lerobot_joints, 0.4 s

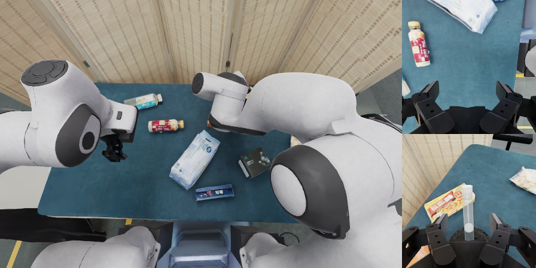R joints 3 24 18 -115 -67 120 85, 615 -188 151, 30 -65 -69, -91 -40 -2, 63. L joints 0 -41 0 -153 -1 112 45, 328 244 310, 0 -1 -100, -100 0 0, 85. Camera 135 -14 865, 39 3 -92, 5 -100 -2
{"right_j1.pos": 2.5, "right_j2.pos": 24.5, "right_j3.pos": 17.7, "right_j4.pos": -114.6, "right_j5.pos": -66.6, "right_j6.pos": 119.6, "right_j7.pos": 85.2, "right_grip.pos": 74, "left_j1.pos": -0.4, "left_j2.pos": -41.1, "left_j3.pos": -0.2, "left_j4.pos": -153.3, "left_j5.pos": -0.8, "left_j6.pos": 112.0, "left_j7.pos": 44.9, "left_grip.pos": 100}

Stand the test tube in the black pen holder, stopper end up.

{"right_j1.pos": 5.1, "right_j2.pos": 18.9, "right_j3.pos": 20.5, "right_j4.pos": -114.5, "right_j5.pos": -59.9, "right_j6.pos": 113.5, "right_j7.pos": 81.2, "right_grip.pos": 100, "left_j1.pos": -0.4, "left_j2.pos": -41.1, "left_j3.pos": -0.2, "left_j4.pos": -153.3, "left_j5.pos": -0.8, "left_j6.pos": 112.0, "left_j7.pos": 44.9, "left_grip.pos": 100}
